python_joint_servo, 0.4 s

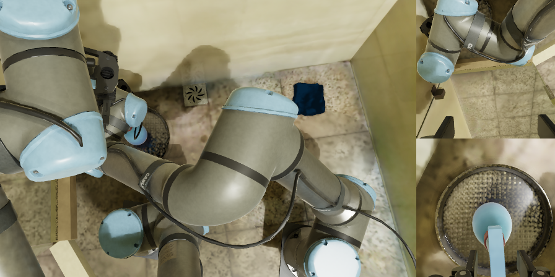R joints -17 -131 -83 -55 91 117, 332 389 200, 0 0 -100, -70 -71 0, 46. L joints -67 -55 -96 -111 115 106, 221 325 670, -8 42 -90, -99 -16 1, 87. Camera 78 -6 1171, 23 10 -97, 13 -99 -7
right.servo_j([-0.297, -2.285, -1.445, -0.960, 1.586, 2.047])
right.gripper.move(0.046)
left.servo_j([-1.161, -0.964, -1.684, -1.931, 2.016, 1.850])
left.gripper.move(0.087)

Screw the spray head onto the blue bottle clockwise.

right.servo_j([-0.297, -2.199, -1.386, -1.103, 1.586, 2.047])
left.gripper.move(0.088)
